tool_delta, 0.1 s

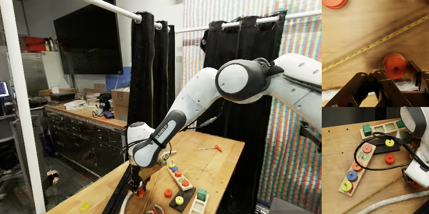R -112 572 626, 0 100 0, -67 0 -75, 36. Camera 597, -1 24 97, 100 3 0

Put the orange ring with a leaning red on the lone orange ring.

R502500499500500500464
